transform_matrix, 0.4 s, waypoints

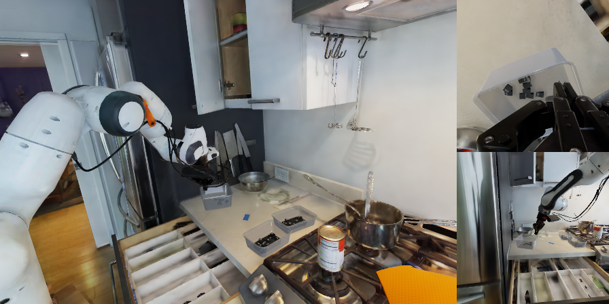R 723 182 141, 25 20 -95, -43 90 7, 6. Camera 6 -579 580, 75 62 -25, 62 -78 -9
matrix: -0.865 -0.433 0.255 0.723 -0.392 0.899 0.197 0.182 -0.314 0.071 -0.947 0.141; gripper: 0.006

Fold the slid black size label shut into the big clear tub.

matrix: -0.904 -0.350 0.246 0.808 -0.298 0.928 0.224 0.214 -0.306 0.129 -0.943 0.060; gripper: 0.000
